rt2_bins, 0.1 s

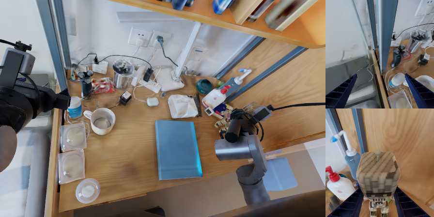R 344 -419 196, 55 -78 -31, -82 -58 0, 55. L 441 319 215, 78 -22 -58, -26 -96 0, 103. Camera 142 205 696, 39 -39 -83, -17 -92 36

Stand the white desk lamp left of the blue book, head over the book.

0 128 128 125 128 128 128 221 128 128 128 128 128 128 0
